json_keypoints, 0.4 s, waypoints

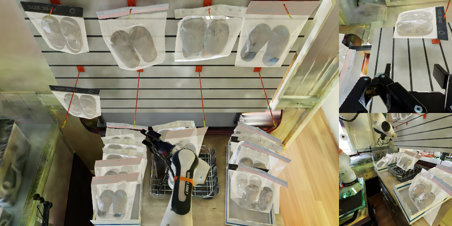R 582 138 507, 55 83 -9, 13 2 99, 68. Camera -16 2 1504, 59 2 -80, 3 -100 0
{"arm": {"points": [515.5, 38.5, 518.3, 576.1, 136.7, 463.4, 588.0, 138.7, 550.5]}}

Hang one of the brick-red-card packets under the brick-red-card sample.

{"arm": {"points": [560.4, -100.8, 506.8, 603.8, -25.6, 413.0, 638.7, -1.2, 490.1]}}
